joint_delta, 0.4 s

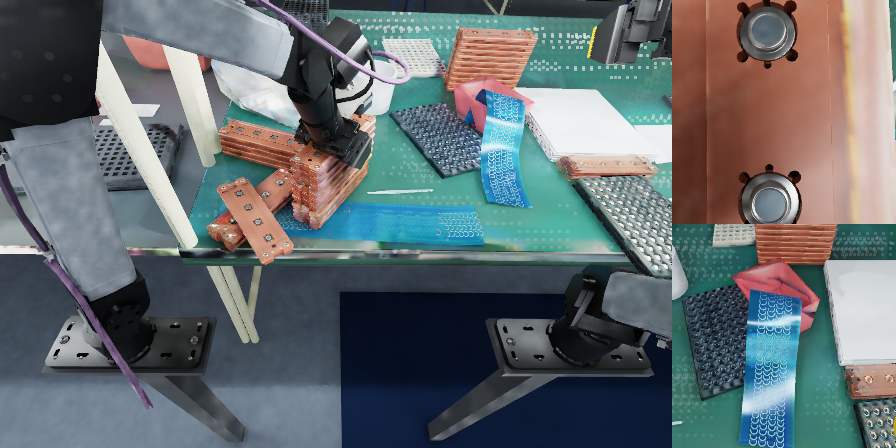R joints -18 52 65 -47 -14 -9, 274 -356 324, 84 -2 -54, -2 -100 0, 93. L joints -44 103 72 -31 -5 -9, 324 23 105, 40 -26 -88, -55 -83 -1, 70. Camera -178 43 498, 64 -3 -77, -1 -100 3

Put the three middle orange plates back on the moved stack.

L501493506493499503450
